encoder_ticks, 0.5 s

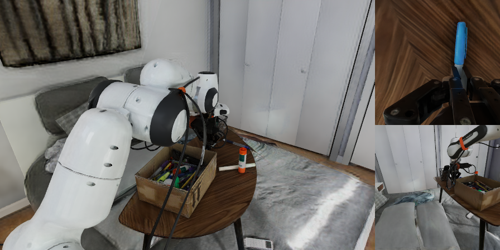R joints -4 33 16 -84 -11 120 17, 710 113 19, 2 1 -100, 3 100 1, 10. Camera -52 -349 590, 71 53 -45, 58 -81 -5
2008,2427,2230,1092,1926,3412,2247,10

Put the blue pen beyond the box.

2016,2412,2219,1083,1929,3409,2228,0
